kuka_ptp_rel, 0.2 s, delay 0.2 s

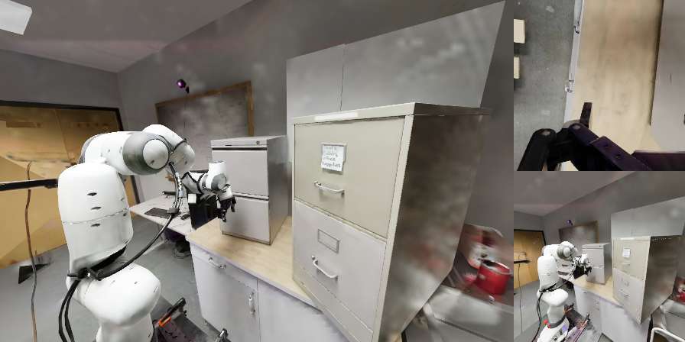R joints 9 3 5 -128 -2 143 97, 566 141 252, 20 3 -98, 97 14 21, 88. Camera -86 -498 730, 81 54 -23, 54 -84 -5

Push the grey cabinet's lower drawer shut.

END
